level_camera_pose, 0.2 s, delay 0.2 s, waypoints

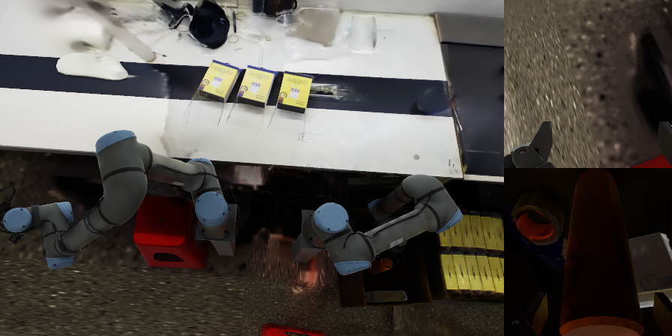R 731 1986 232, -16 84 -52, 96 1 -28, 88. L -877 1364 297, -46 88 13, 39 7 92, 88. Camera 1475, 0 93 37, 100 0 0
R683997308484584448596501472088 L281841324454588513539507592088

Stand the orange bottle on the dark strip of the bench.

R683998307 L281841324454588513538507592088
